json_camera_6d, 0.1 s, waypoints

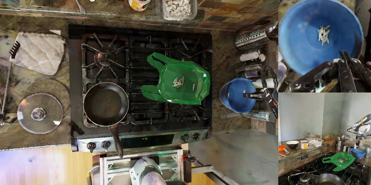R 536 13 732, -20 -1 98, -98 0 -20, 4. Camera 770, 21 1 -98
{"arm": {"position": [0.536, 0.013, 0.732], "rotation": [0.000, 1.000, 0.014, -0.979, 0.003, -0.203], "gripper": 0.004}}

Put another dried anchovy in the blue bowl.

{"arm": {"position": [0.571, 0.012, 0.772], "rotation": [-0.026, 1.000, 0.004, -0.978, -0.025, -0.209], "gripper": 0.000}}
